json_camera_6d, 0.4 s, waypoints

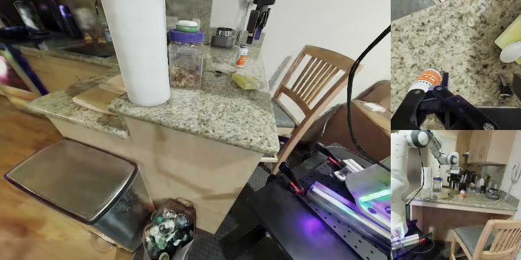R 240 -373 587, -3 69 72, -61 56 -56, 78. Camera 238, 6 -74 -66
{"arm": {"position": [0.240, -0.373, 0.587], "rotation": [0.792, 0.454, -0.408, -0.609, 0.559, -0.562], "gripper": 0.078}}

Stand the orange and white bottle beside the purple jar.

{"arm": {"position": [0.246, -0.448, 0.690], "rotation": [0.994, 0.106, -0.037, -0.098, 0.660, -0.745], "gripper": 0.078}}
